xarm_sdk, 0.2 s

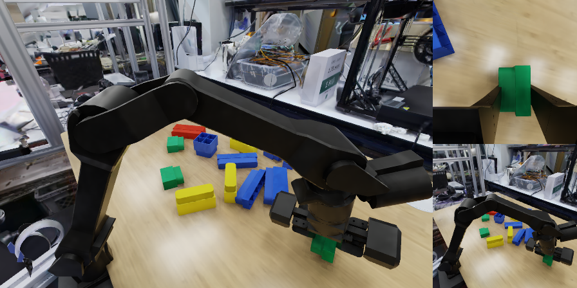R 399 -234 37, 35 0 -94, 37 -92 14, 32. Camera 110 -314 414, 44 71 -55, 84 -55 -4
arm.set_servo_cartesian([399.5, -234.3, 36.9, 171.7, -18.7, 24.9])
arm.set_gripper_position(320)

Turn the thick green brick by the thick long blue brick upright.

arm.set_servo_cartesian([399.2, -236.4, 27.5, 170.5, -18.6, 29.2])
arm.set_gripper_position(271)
